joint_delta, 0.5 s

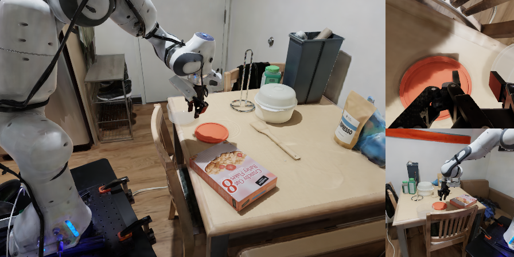R joints 22 20 -8 -116 20 136 -5, 577 183 124, -2 19 -98, -8 98 19, 43. Camera 70 -615 688, 44 70 -56, 85 -53 0

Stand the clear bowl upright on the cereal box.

R590565491591384484669500
